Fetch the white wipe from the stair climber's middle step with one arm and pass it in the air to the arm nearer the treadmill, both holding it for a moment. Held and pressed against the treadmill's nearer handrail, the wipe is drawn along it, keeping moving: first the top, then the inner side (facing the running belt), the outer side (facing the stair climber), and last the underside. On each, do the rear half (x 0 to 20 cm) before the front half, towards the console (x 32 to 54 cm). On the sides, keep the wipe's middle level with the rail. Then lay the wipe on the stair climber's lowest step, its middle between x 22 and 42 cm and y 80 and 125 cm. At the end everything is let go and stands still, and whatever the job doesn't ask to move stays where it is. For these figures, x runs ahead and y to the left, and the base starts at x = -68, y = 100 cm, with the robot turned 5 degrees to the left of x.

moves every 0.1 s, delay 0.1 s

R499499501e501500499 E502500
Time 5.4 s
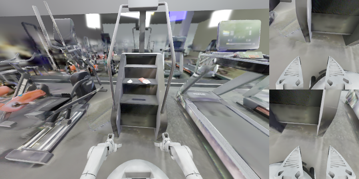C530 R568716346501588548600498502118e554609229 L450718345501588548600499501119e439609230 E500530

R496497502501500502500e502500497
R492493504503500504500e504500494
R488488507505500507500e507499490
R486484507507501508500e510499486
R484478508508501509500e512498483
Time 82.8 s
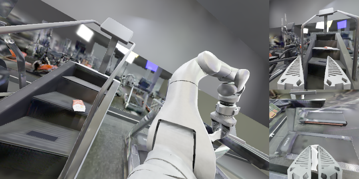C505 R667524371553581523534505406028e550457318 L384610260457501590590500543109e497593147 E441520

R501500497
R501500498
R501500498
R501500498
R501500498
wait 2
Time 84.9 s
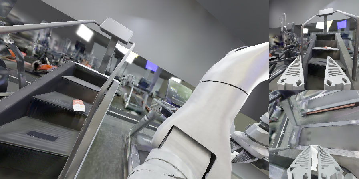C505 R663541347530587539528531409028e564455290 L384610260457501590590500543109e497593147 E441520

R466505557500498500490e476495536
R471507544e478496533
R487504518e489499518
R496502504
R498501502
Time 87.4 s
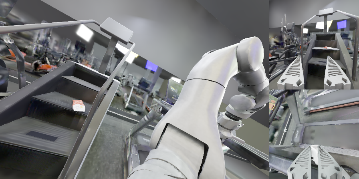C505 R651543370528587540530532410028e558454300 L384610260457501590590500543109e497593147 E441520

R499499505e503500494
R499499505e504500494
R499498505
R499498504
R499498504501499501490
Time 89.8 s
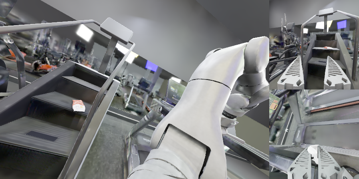C505 R650543375528587542530533411027e560454298 L384610260457501590590500543109e497593147 E441520

R495500501e499499494
R494500501e499499494
R500500500
R500500500500500500490
hold
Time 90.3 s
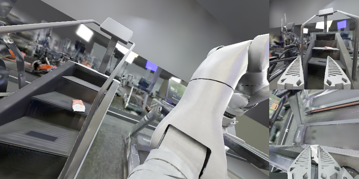C505 R649542375528586542531533411027e560454297 L384610260457501590590500543109e497593147 E441520

hold
R496500503
R493500506
R492500512501499500490
R492500516
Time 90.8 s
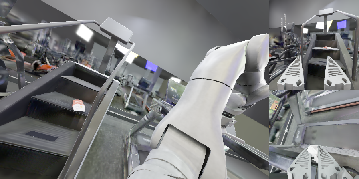C505 R649542376529586541531533411027e559454298 L384610260457501590590500543109e497593147 E441520

R492500519502499501490
R493500518
R493500519502499501490
R493500519
R494500515
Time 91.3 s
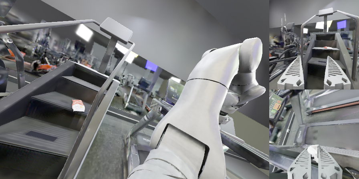C506 R652538381528586543530535411027e564450299 L388606259457501590590500543109e501588145 E441520

R494500514502498501490e503501502
R494500516e504502502
R494500518
R493500519
R493500518502499501490
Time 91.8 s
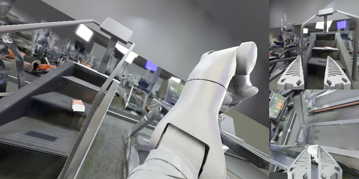C506 R651538387528585545531536412027e565451301 L388606259457501590590500543109e501588145 E441520

R494500518
R494499515
R494499515
R494500517
R494500518501499501490
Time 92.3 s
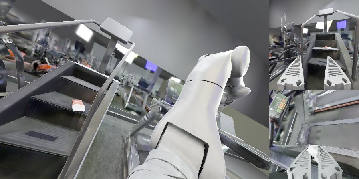C506 R650537394527584546531538413027e566452304 L388606259457501590590500543109e501589145 E441520

R494500518
R494500517
R494501516501499501490
R495501513
R494500514
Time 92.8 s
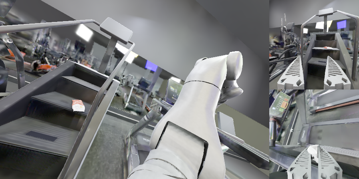C506 R648538401526584547532539413027e567453308 L388606259457501590590500543109e501589145 E441520

R494500516
R494500518501498501490
R494500518
R494500516
R494500515
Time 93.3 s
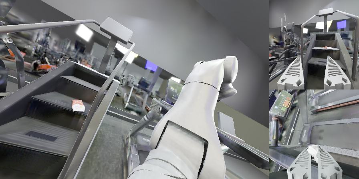C506 R647537408525584548533539414027e569455311 L388606259457501590590500543109e501589145 E441520

R494500514502499501490
R495500510
R495500510
R495500511
R495500512
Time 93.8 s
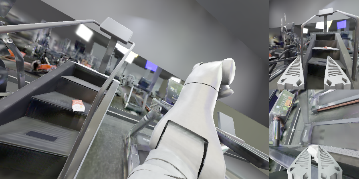C506 R646538412525584549533540415027e570456312 L388606259457501590590500543109e501589145 E441520

R495500511
R495500510502499501490
R495499510
R495499510
R496499509
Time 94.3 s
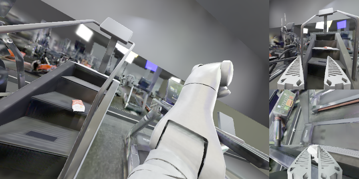C506 R646538415524583550533541415027e571457314 L388606259457501590590500543109e501589145 E441520

R496499508
R496500508
R496500507
R496500507
R496499506502499501490
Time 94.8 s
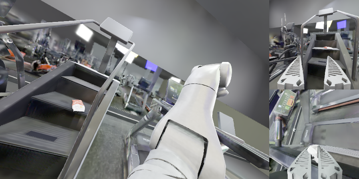C506 R645538418524583550533541415027e572458314 L388606259457501590590500543109e501589145 E441520

R496499506
R496500505
R497500505
R496499506
R496500506
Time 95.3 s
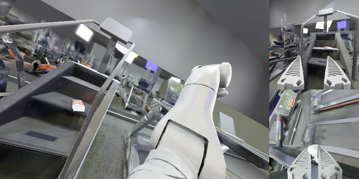C506 R645537419524583551533542416027e572458315 L388606259457501590590500543109e501589145 E441520

R496500506
R496500506
R496499506
R496499506
R496499506
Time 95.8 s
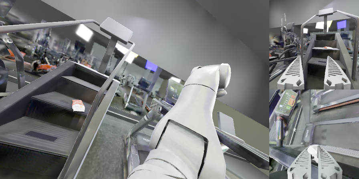C506 R645538420524583551533542416027e572459315 L388606259457501590590500543109e501589145 E441520

R496499505
R497499504
R497499503
R497500503
R497500503
R497499503
R497499503
R495500509502499501490
R494499515504499502490
R493499518504499502490
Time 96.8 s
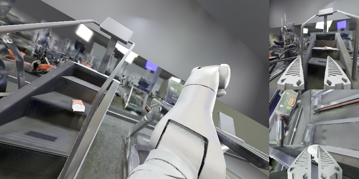C506 R645538422523582552533543416027e573459316 L388606259457501590590500543109e501589145 E441520

R493499519504498502490
R493499519504498502490
R493499519504499502490
R493498516504499502490
R493498516503499501490
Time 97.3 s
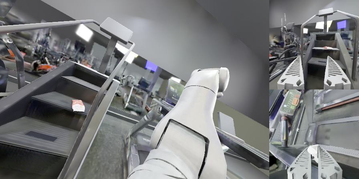C506 R643538429521580556533548419027e575461317 L388606259457501590590500543109e501589145 E441520

R493498518503499501490
R493499519503498502490
R493499519503498502490
R493500518503499502490
R493499518503499501490
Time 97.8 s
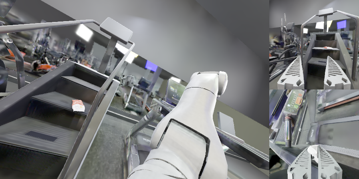C506 R642537436519578560534552421027e578464319 L388606259457501590590500543109e501589145 E441520

R494499515
R494499515503499501490
R493498517504499502490
R493498519504499502490
R493498519504499502490
